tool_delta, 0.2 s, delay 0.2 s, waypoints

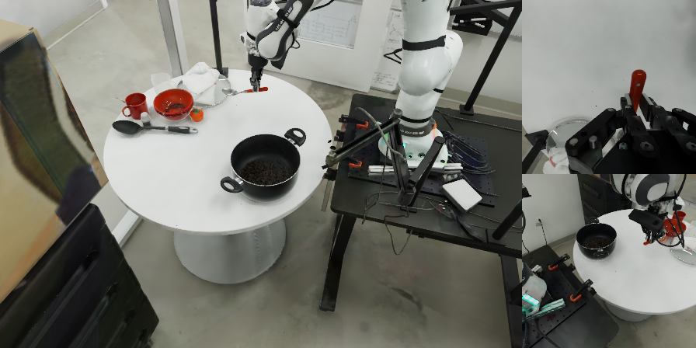R -23 930 1226, -5 100 2, -25 1 -97, 14. Camera 1104, 0 76 65, 100 1 0

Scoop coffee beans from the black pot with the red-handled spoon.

R539552449502516486486
